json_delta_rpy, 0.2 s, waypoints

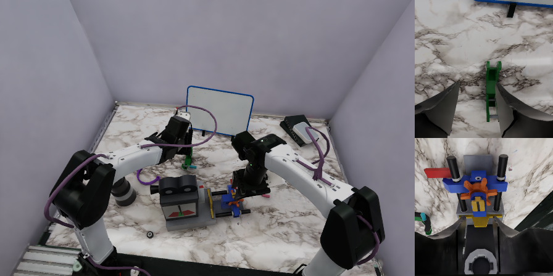R 253 -90 131, -2 0 -100, -97 -25 2, 40. L 443 140 107, 77 -4 -64, -5 -100 0, 52. Camera -77 5 810, 63 4 -78, 9 -100 3

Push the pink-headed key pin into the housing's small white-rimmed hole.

{"right": {"position": {"x": 3.2, "y": -10.9, "z": 16.9}, "rotation": {"roll": 5.0, "pitch": 1.1, "yaw": 13.4}}, "left": {"position": {"x": 0.2, "y": 0.1, "z": -0.3}}}
